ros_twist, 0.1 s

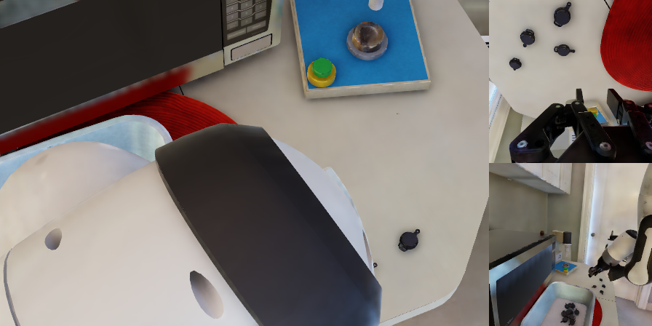R 518 -87 108, 46 -37 -81, 61 79 -1, 37. Camera 162 90 954, 45 -14 -88, -31 -95 0

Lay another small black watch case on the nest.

twist: {linear: {x: -0.031, y: -0.068, z: -0.028}, angular: {x: -0.01, y: 0.01, z: -0.16}}
gripper: {position: 0.037}
